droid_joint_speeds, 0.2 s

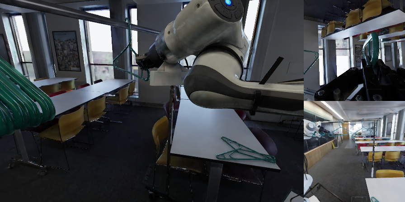R joints -47 -40 70 -98 -7 141 52, 533 418 699, 92 -10 -38, 13 99 5, 10. Camera 52 707 749, 79 -53 -30, -55 -83 1

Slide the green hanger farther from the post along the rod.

[-0.11, -0.05, 0.30, 0.39, 0.02, -0.27, 0.08, 1.00]
